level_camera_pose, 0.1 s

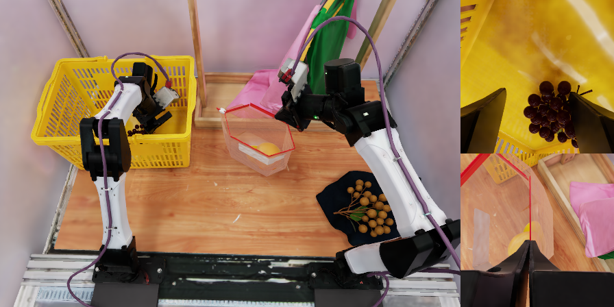R 112 640 487, -74 48 48, 51 -6 86, 1. L -310 915 661, 0 96 28, 62 22 -75, 73. Camera 971, -1 86 51, 100 1 0
R528660372426548548551494586001 L423729415500596528562522425073

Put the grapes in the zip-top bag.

R528660372426548548551494586000 L420734410487598513562519424073
